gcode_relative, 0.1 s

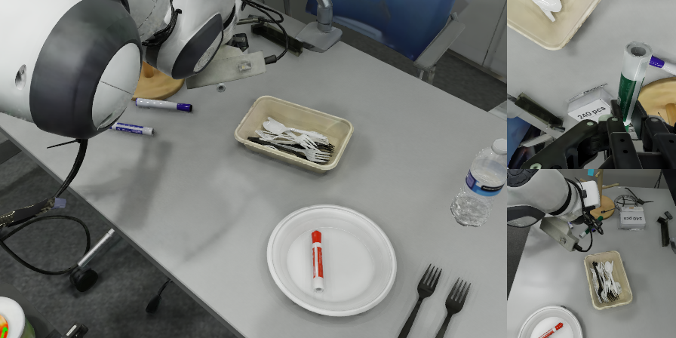R 715 280 175, 36 34 -87, -79 61 -9, 17. Camera 107 -338 841, 50 43 -75, 65 -76 0

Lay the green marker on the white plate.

G91 G1 X-1.8 Y-30.1 Z-9.1 A-0.3 B1.1 C-0.7 S0.0
